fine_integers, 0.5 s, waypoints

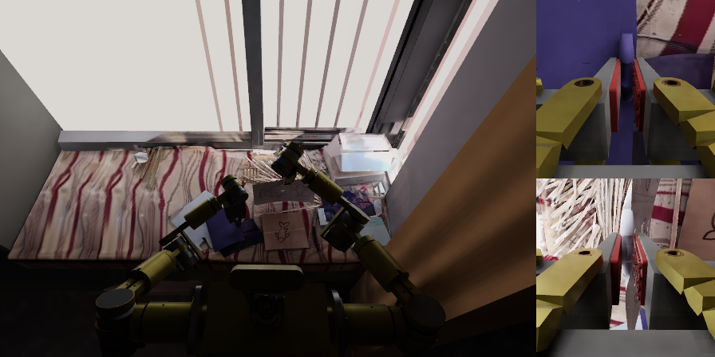R 615 -68 242, 31 5 -95, -94 -14 -31, 8. L 509 148 35, 1 -1 -100, 36 -93 1, 8. Camera -154 -9 1358, 57 1 -82, 1 -100 -1
61514,-6759,24216,-21824,18799,-2977,829,50855,14755,3471,30783,5739,86,821

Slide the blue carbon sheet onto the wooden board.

62351,-6388,24336,-21620,18644,-3146,56,50604,13747,5739,30772,5693,55,12
